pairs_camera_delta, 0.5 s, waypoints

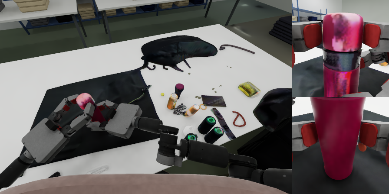R -273 84 655, -86 -8 50, 39 -72 57, 47. L -269 15 567, 57 -73 36, 81 46 -36, 42. Base. Camera 677, 0 -61 -79

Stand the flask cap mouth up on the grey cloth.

R: position x=+1 y=-1 z=+1 rotation rx=+0.1 ry=+0.1 rz=+0.1 grip=-27 | L: position x=+3 y=-24 z=-30 rotation rx=+0.1 ry=+0.1 rz=+0.2 grip=-23 | base forward=+0 left=+0 turn_left=+0.0
